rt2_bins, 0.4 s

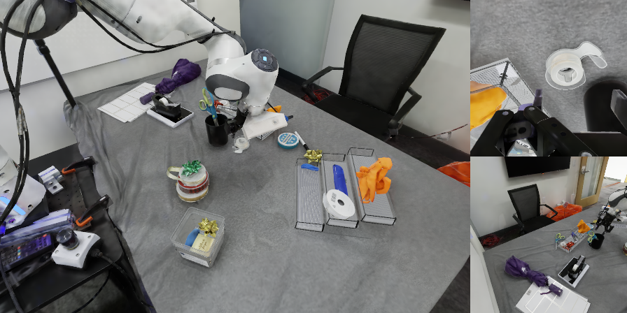R 681 -140 77, 9 41 -91, -98 20 -1, 74. Camera 255 -730 624, 41 62 -67, 81 -58 -4

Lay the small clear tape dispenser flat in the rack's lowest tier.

0 129 128 125 128 128 128 41
